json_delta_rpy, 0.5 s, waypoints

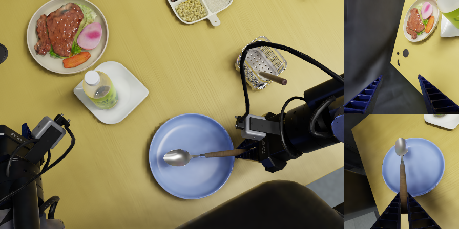R 181 -161 117, 12 68 -73, 83 -46 -30, 13. L 443 221 235, 82 -11 -57, -57 -27 -77, 71. Camera 183 2 1008, 16 -8 -98, -45 -89 0

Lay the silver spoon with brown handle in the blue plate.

{"right": {"position": {"x": -5.9, "y": 8.3, "z": -39.4}, "rotation": {"roll": 3.2, "pitch": -4.1, "yaw": 3.6}, "grip": 0.00}, "left": {"position": {"x": -1.3, "y": 1.1, "z": -1.8}, "rotation": {"roll": 27.7, "pitch": 1.0, "yaw": -19.2}, "grip": 0.68}}
